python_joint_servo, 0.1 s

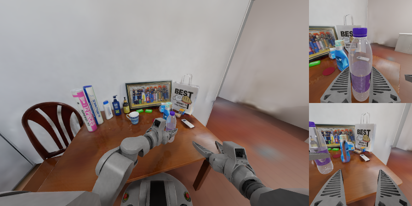R joints -144 5 9 -167 4 -25 6, 207 -268 167, 92 -2 -39, -2 -100 1, 119. L joints 88 8 29 -152 11 62 -18, 312 -92 187, 73 -59 -35, -64 -77 -1, 67. Base. Camera -123 24 592, 89 -1 -46, -1 -100 1
right.servo_j([-2.516, 0.089, 0.149, -2.917, 0.065, -0.444, 0.111])
right.gripper.move(0.119)
left.servo_j([1.530, 0.142, 0.514, -2.646, 0.198, 1.077, -0.310])
left.gripper.move(0.067)
base.move(0.000, 0.000, 0.000)

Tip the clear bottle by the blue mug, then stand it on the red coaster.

left.servo_j([1.505, 0.118, 0.470, -2.619, 0.191, 1.084, -0.315])
left.gripper.move(0.056)
